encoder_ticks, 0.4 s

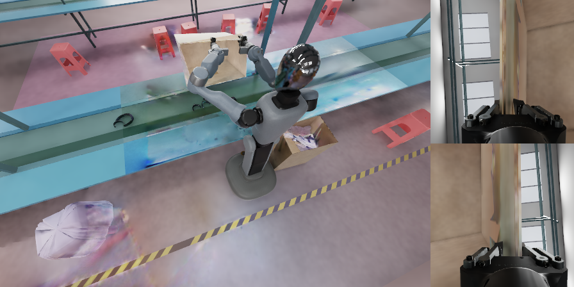R joints -3 82 -1 87 -74 -34 -50, 789 -73 477, 100 0 -9, 9 -11 99, 19. L joints 121 51 -90 -86 -23 30 -2, 804 159 495, 98 -16 -11, -10 9 -99, 19. Camera -431 550 1150, 44 -15 -89, -33 -95 0
2018,2984,2040,3033,1209,1658,1483,19,3424,2627,1027,1074,1785,2385,2022,19

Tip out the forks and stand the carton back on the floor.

2246,3007,2074,2878,1253,1705,1261,0,3309,2739,1017,1262,1719,2324,2323,0
